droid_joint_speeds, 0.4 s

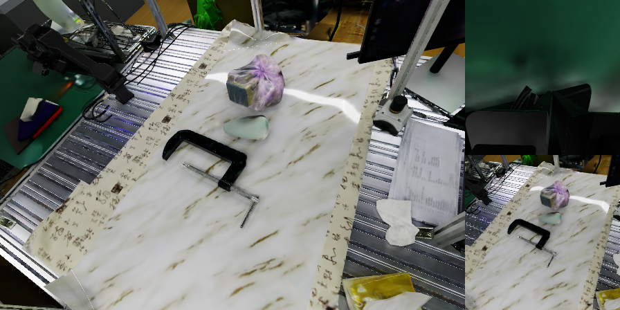R joints 13 154 130 -36 14 -102, 615 102 -25, 52 -12 -85, 81 39 44, 1. Camera -968 161 686, 48 -28 -83, -71 -68 -18

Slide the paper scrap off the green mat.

[0.01, -0.03, -0.02, -0.08, -0.02, 0.00, 0.99]
